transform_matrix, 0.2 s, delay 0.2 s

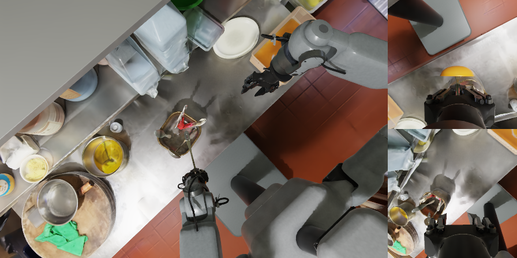R 419 -206 451, 4 35 -93, -72 -64 -27, 54. L 341 120 315, 18 -17 -97, 44 90 -8, 10. Camera 410 66 1319, 5 -5 -100, -67 -74 0
right matrix: 0.692 -0.720 0.044 0.419 -0.685 -0.637 0.353 -0.206 -0.226 -0.274 -0.935 0.451; gripper: 0.054
left matrix: -0.882 0.437 0.177 0.341 0.410 0.896 -0.170 0.120 -0.233 -0.078 -0.969 0.315; gripper: 0.010

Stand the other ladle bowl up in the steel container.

right matrix: 0.692 -0.720 0.044 0.419 -0.685 -0.637 0.353 -0.205 -0.226 -0.274 -0.935 0.451; gripper: 0.055
left matrix: -0.977 0.206 0.062 0.376 0.202 0.977 -0.063 0.102 -0.074 -0.049 -0.996 0.328; gripper: 0.000
